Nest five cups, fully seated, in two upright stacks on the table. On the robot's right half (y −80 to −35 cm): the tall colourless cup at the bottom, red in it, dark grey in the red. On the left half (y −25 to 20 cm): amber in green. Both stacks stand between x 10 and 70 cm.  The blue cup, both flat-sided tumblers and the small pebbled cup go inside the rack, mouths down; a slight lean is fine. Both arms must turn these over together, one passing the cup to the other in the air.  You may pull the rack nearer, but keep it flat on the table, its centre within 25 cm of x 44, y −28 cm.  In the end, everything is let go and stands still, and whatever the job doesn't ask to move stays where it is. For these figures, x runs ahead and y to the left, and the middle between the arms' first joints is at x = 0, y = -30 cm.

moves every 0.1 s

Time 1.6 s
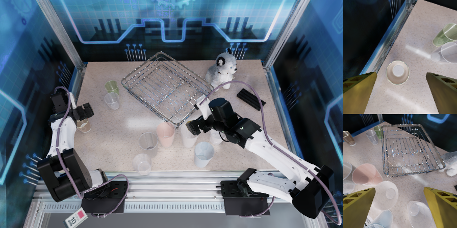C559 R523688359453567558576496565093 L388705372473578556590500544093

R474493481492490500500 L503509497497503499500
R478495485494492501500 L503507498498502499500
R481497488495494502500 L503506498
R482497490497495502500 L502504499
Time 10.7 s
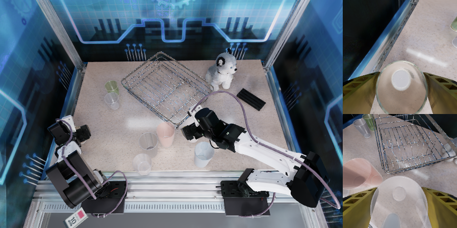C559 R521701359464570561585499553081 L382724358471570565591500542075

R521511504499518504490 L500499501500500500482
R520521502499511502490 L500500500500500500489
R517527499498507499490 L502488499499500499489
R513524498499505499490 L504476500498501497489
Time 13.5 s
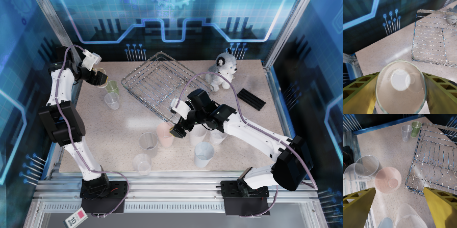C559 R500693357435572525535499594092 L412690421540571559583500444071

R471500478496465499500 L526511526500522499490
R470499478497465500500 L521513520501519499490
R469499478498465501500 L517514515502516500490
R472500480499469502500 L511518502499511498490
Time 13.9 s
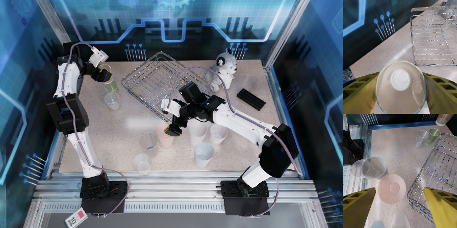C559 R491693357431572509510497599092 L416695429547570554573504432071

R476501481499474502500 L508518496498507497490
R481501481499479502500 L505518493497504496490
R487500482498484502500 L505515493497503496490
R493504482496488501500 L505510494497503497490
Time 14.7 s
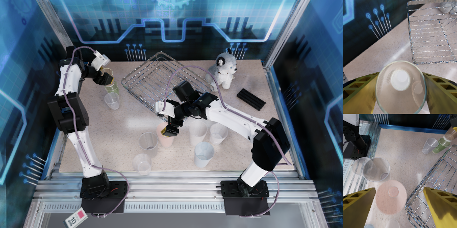C559 R487695356430572501495493600092 L417700428549571551570502429071

R500517483492493499500 L505502497499502497490
R499517484492494500500 L504503497498501497490
R498513486493494500500 L502503498
R498511486493494501500 L502504498
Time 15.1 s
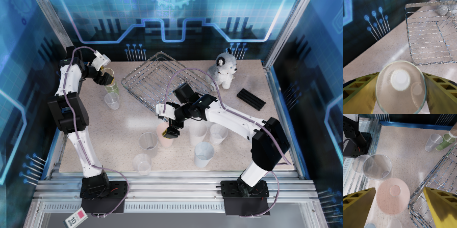C559 R487698355432573500494495600092 L418700428551570550569501428071

R497507487494494501500 L501503498
R497507487494494501500 L500500498
R496507486494494501500 L500498498
R497507487494494501500 L500498499
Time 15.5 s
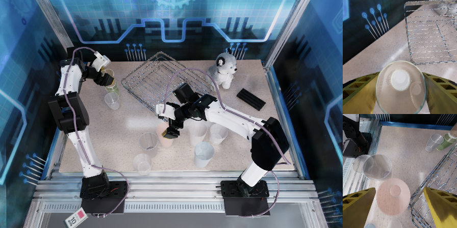C559 R487698354431573499493496600092 L418701428552570549569499428071

R498506488494494501500 L500498500
R499505490495495501500 L499498500
R500503492497497500500 L499498501
R501501494 L499497501
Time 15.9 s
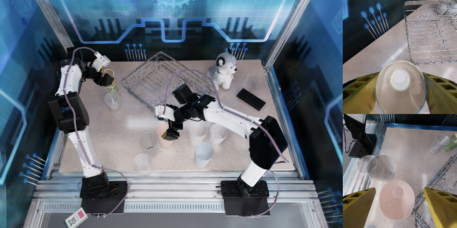C559 R486699352430571493489499599092 L418701428552570548569499428071

R502501497 L500497501
R502501498 L500497501
R502501498 L500497501
R501501498 L499497501
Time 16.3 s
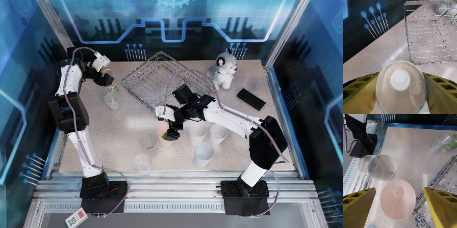C559 R487700352431572492489500599092 L418701428552570548569499428071

L499497501
L499498501
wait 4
R497503501501501501500 L498502503503500501490
R494506501502501502500 L497506506506500502490
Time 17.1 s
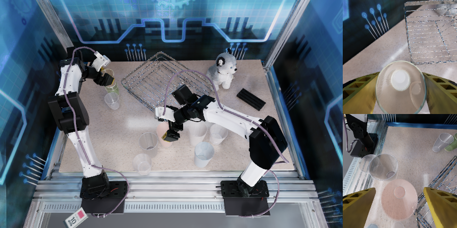C559 R487701350431572491488501599092 L418701428552570549569500428071

R495515501 L497520504505500502490
R496520504502502502500 L498534500502500501490
R496518507502502502500 L498532499501500501490
R498519505 L498526501501500501490
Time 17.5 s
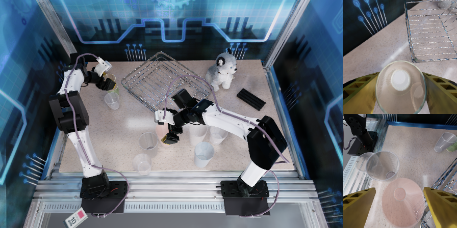C559 R485704350429571492487498599092 L418710427552570549569499428071

R502521503 L498520502
R504522502497502497500 L498520500
R506521500496502496500 L499519498
R507521499495502495500 L499515499
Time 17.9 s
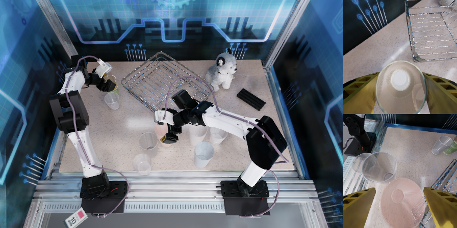C559 R484705351428569494487495599092 L418712427552570549569500428071

R507521498495502495500 L498512499500500501522
R507521498495502495500 L498511499499500500523
R507521498495502495500 L499512499499500500516
R508520498494502494500 L499512498
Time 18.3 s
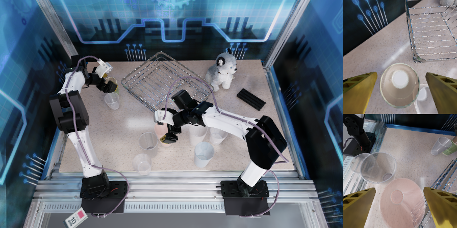C559 R484705352427568495487494599092 L418712428552570550569501428092

R508519497494502494500 L499512498
R508518495494501494500 L499510498
R509518494494501494500 L498492500500500501500
R509518494494501494500 L497474501502499502500
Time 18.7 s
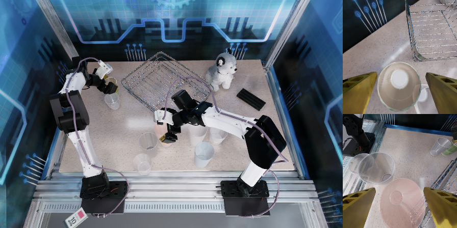C559 R483705352427568495488493599092 L418714427552570549569500428092

R509518494494501494500 L496466501502499503500
R509518494494501494477 L495456503505494505500
R509518494494501494477 L493451503507489507500
R510518493493501493487 L494455495506481506500
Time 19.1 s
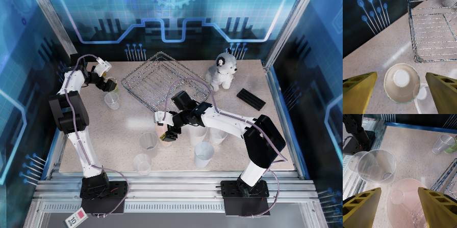C559 R485709351429570493487497599070 L417709428548571552572502431092

R507511495495502495500 L495457490507475504500
R505483503500502499500 L497465486506472502500
R507466507503502500500 L497472488507470501500
R505463509504502501500 L495475496507475502500
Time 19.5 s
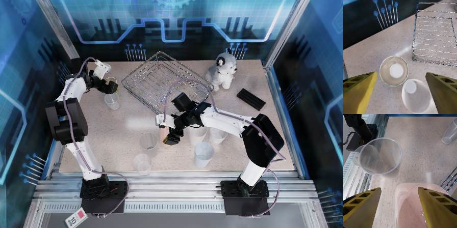C559 R488711348434574488488505599070 L418707420535572560586502449092

R505451509507507502500 L492478495507474502500
R505441506510511503500 L491477494508472502500
R508433501510514504500 L492480487507469502500
R509430498510516506500 L492478487508467502500
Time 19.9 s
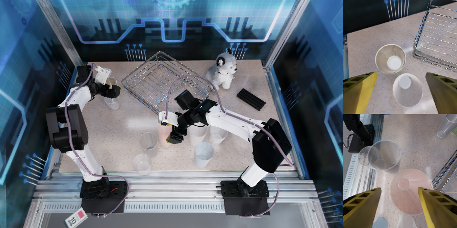C559 R493703347437577494498506600070 L418710414520573565595501469092

R510431494510516506500 L492478490509467501500
R510434493509517506500 L492480490510467500500
R512436493508518505500 L494485493510471499500
R512436494508518506500 L496488496510475499500
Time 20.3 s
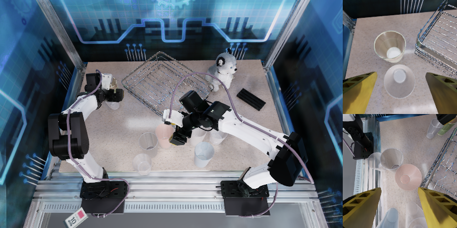C559 R497692342438578505513504599070 L421713408505574567600500493092

R513433498508518506500 L493493500508483500500
R514432501508518507500 L491498501506489501500
R514431505508518507500 L490491504507492501500
R514432507508518507500 L491487506507494502500
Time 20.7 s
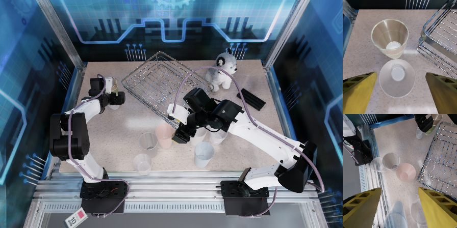C559 R502679341440579515528504596070 L421717406502574567600498500092

R515434513508518506500 L492484507506495502500
R516437518508519506500 L493484507506495503500
R516438522508518506500 L493485506505495503500
R515441524508518505500 L493485506506495503500
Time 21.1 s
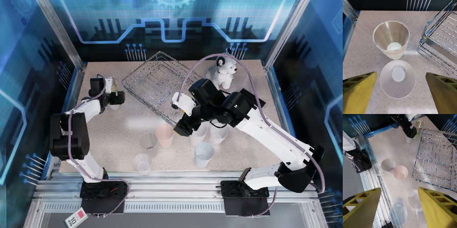C559 R505665344442578525542503591070 L420717406500573568600498501092

R515443528509518507500 L494486505505496502500
R515444530510517508500 L495487504504497502500
R514451525510513508500 L497489503503499501500
R519461526512514509500 L499489502503500501500
